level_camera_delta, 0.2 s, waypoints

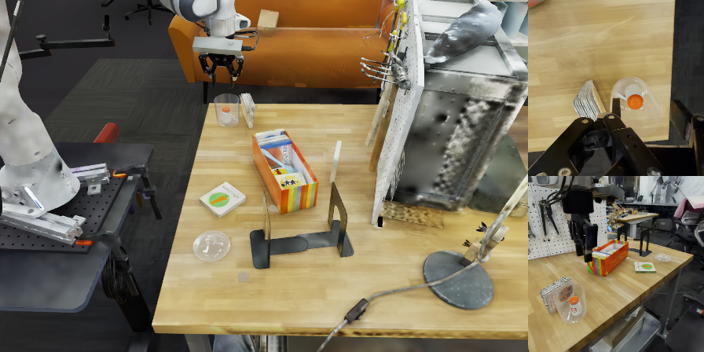R -131 532 1039, -4 100 5, -99 -4 12, 53. Camera 724, 0 67 74, 100 0 0

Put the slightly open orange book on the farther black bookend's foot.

R535520529505482497501
